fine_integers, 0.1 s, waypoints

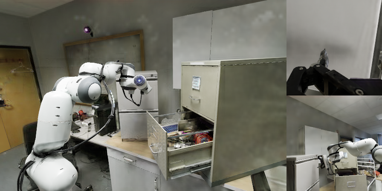R 823 105 579, 83 48 -28, 24 13 96, 88. Camera -173 -562 784, 81 54 -23, 55 -84 -5
82315,10470,57950,10640,18352,13890,8760

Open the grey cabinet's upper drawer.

85836,11872,57691,10682,18288,13744,8725
